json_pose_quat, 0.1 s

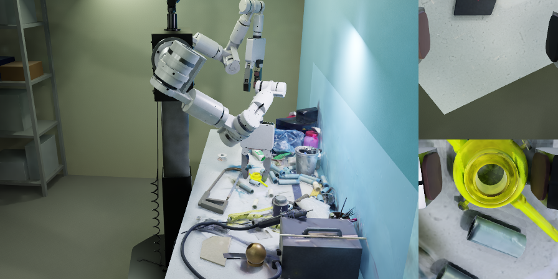R 385 -49 14, 1 -1 -100, 91 -42 1, 80. L 444 434 344, -6 -4 -100, -65 -75 7, 102. Base. Camera -1 -1866 884, 8 94 -34, 100 -9 0
{"right": {"position": [0.385, -0.049, 0.014], "rotation": [0.005, 0.842, 0.540, 0.001], "gripper": 0.080}, "left": {"position": [0.444, 0.434, 0.344], "rotation": [0.028, 0.936, -0.350, -0.024], "gripper": 0.102}, "base": [0.000, 0.000, 0.000]}

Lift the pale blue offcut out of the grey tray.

{"right": {"position": [0.386, -0.048, 0.012], "rotation": [0.003, 0.843, 0.538, 0.002], "gripper": 0.079}, "base": [0.000, 0.000, -0.002]}
